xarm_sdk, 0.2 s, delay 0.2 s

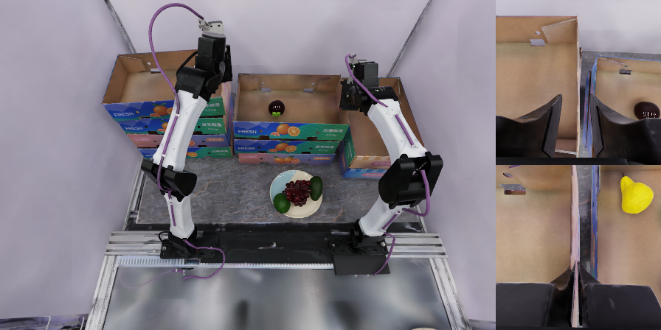R 460 -281 253, 74 -4 -67, -7 -100 -2, 3. L 482 157 410, 91 2 -42, 2 -100 0, 36. Camera -180 47 955, 49 3 -87, -1 -100 -5
right.set_servo_cartesian([460.3, -281.2, 253.1, -178.7, -47.6, -5.1])
right.set_gripper_position(34)
left.set_servo_cartesian([482.2, 157.1, 409.5, 179.9, -65.2, 1.3])
left.set_gripper_position(365)

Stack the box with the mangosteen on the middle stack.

right.set_servo_cartesian([459.5, -280.8, 251.2, -179.3, -49.2, -4.1])
right.set_gripper_position(0)
left.set_servo_cartesian([483.2, 156.8, 406.6, 180.6, -64.9, 0.6])
left.set_gripper_position(362)
